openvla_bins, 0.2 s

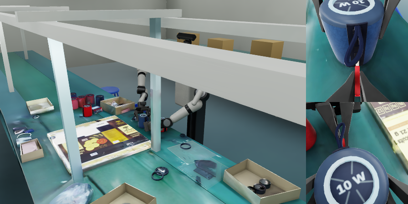R -71 128 1985, 15 89 -42, -98 7 -18, 76. L -40 177 1942, -34 14 93, 93 -13 35, 6. Camera 859, 0 -94 -34

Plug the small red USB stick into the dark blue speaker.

128 128 128 128 128 128 176 127 125 127 125 122 127 0
